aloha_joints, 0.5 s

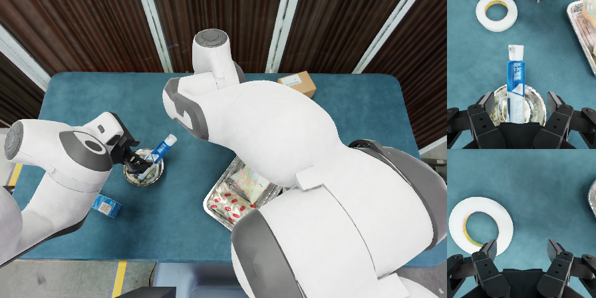R joints 31 36 -8 -99 11 133 41, 608 27 91, -3 5 -100, -94 -34 1, 68. L joints 0 -2 -1 -151 -58 154 58, 463 220 144, 27 -37 -89, -79 -62 2, 70. Camera 199 -19 834, 37 1 -93, 0 -100 -1
[0.003, -0.032, -0.010, -2.637, -1.018, 2.695, 1.021, 0.83, 0.547, 0.633, -0.147, -1.723, 0.196, 2.330, 0.724, 0.80]

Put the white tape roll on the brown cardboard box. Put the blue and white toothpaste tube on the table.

[0.005, 0.015, -0.007, -2.612, -1.029, 2.725, 1.060, 0.83, 0.560, 0.726, -0.172, -1.603, 0.155, 2.305, 0.751, 0.80]
